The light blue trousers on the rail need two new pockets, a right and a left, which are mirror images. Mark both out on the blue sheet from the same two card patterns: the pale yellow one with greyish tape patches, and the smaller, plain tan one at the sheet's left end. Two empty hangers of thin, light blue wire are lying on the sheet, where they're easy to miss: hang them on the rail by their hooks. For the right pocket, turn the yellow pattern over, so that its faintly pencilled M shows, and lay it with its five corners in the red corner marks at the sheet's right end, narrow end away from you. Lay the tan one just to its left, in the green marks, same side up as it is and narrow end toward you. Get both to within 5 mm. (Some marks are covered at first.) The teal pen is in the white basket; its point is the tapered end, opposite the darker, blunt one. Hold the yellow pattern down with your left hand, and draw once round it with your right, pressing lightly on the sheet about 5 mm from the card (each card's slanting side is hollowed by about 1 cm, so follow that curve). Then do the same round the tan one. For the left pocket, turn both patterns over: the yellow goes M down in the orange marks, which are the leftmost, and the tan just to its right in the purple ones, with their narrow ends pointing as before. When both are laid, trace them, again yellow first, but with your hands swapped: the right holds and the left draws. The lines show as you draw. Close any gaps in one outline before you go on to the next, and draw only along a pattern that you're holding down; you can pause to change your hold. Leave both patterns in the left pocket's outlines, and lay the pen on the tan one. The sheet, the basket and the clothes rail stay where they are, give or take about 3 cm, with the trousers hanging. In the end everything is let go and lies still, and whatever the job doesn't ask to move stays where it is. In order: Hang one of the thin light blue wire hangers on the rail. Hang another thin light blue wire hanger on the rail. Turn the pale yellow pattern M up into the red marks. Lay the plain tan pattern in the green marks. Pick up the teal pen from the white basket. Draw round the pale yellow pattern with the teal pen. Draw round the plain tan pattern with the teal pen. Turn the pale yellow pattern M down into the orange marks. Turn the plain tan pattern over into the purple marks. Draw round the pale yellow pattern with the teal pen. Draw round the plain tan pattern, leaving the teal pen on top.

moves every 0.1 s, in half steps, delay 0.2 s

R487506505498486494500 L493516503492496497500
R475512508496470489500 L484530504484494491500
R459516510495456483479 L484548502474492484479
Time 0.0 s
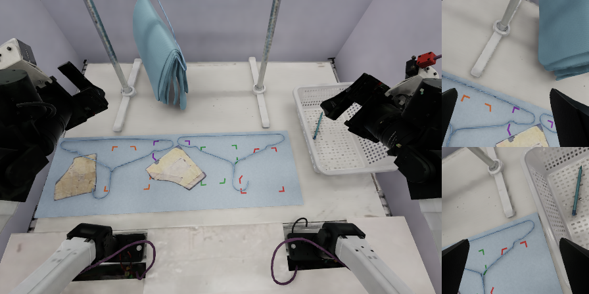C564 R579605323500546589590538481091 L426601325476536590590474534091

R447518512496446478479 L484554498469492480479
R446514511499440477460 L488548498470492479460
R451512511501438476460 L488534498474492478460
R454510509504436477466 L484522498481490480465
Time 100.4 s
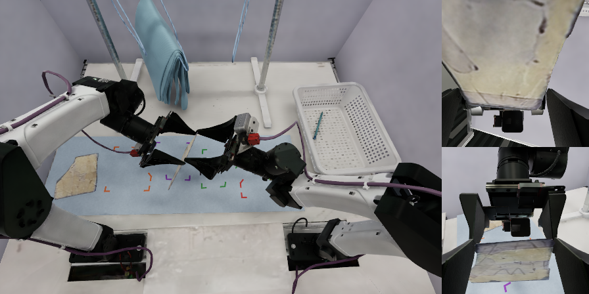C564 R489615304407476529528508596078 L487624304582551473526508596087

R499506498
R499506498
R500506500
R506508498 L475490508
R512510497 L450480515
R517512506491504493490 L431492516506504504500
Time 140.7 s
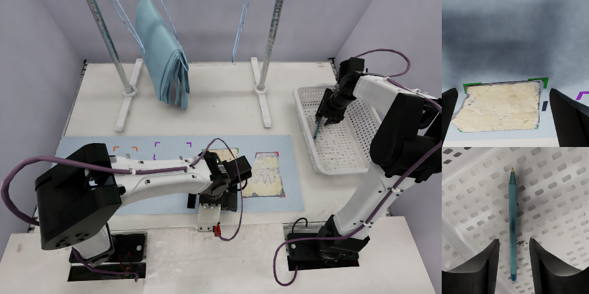C564 R604669356515594531591499459030 L502674294499600503400499505091

R501516508 L497502499
R500514506 L497502497
R501514504 L497502499
R500512500 L497502499
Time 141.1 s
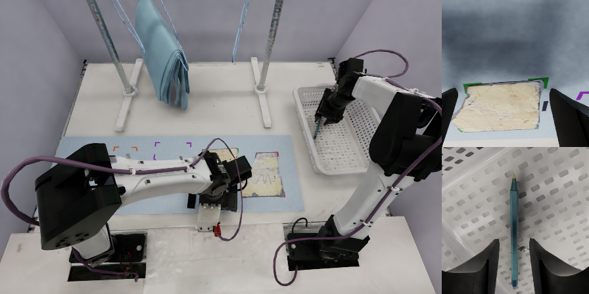C564 R604670357515593532591499459030 L502674294499600503400499505091

R499510498 L497502499
R499510498 L497502499
R500510496
R500510496 L497502499
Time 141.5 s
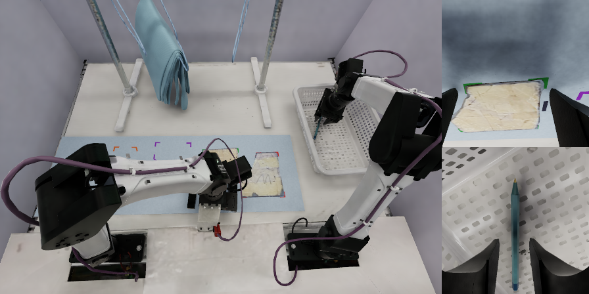C564 R604670358516593533591499459030 L502674294499600503400499505091

R500508496 L497502499
R500508494
R500506494
R500506494
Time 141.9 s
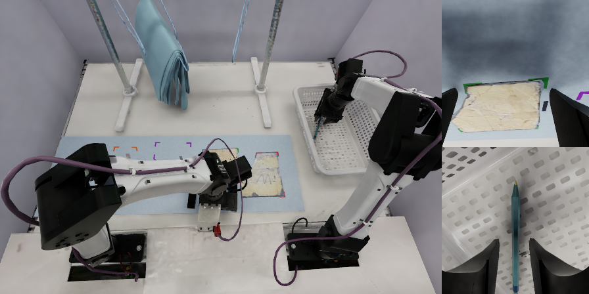C564 R604671359516593533591499459030 L502674294499600503400499505091

R500504494
R500504496
hold
hold
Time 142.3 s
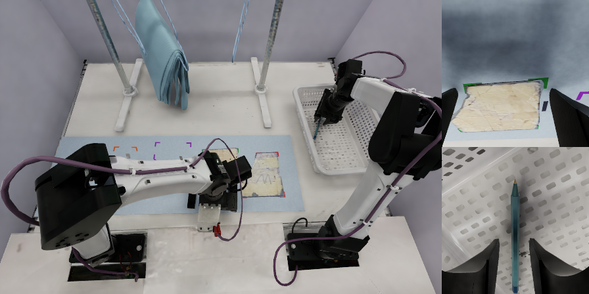C564 R604671358516593533591499459030 L502674294499600503400499505091

hold
hold
R500500500500500500470
R500500500500500500470
R500500500500500500481
